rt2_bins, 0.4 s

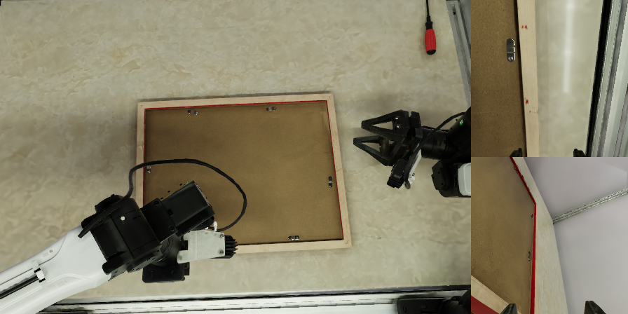R 352 -252 84, 21 98 -4, 37 -4 93, 50. L 132 110 95, -17 -14 -97, -98 -1 18, 35. Camera 141 9 758, 25 -1 -97, -4 -100 0

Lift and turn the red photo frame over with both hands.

0 127 128 128 128 129 129 120 126 145 98 141 96 125 158
